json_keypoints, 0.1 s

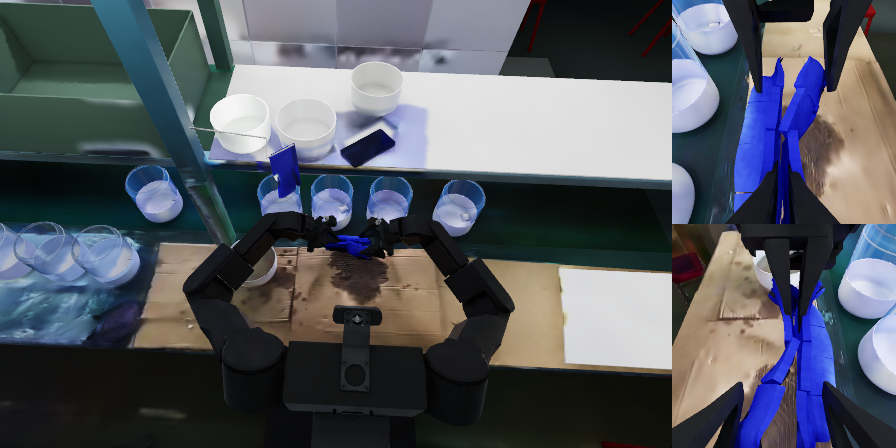R 434 -27 214, -3 82 -57, 100 3 0, 58. L 443 50 198, 1 -82 -57, -100 -1 0, 7. Camera -146 40 1254, 53 2 -85, 5 -100 2
{"right": {"points": [437.6, -125.4, 282.6, 395.3, -28.3, 214.1, 472.9, -25.8, 213.8]}, "left": {"points": [442.3, 148.3, 266.9, 429.9, 49.8, 198.3, 457.0, 50.1, 198.3]}}

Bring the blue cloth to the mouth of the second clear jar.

{"right": {"points": [443.4, -117.2, 276.6, 403.5, -19.4, 207.2, 482.5, -19.0, 207.4]}, "left": {"points": [442.2, 148.3, 266.9, 433.4, 49.8, 198.2, 453.4, 50.0, 198.3]}}
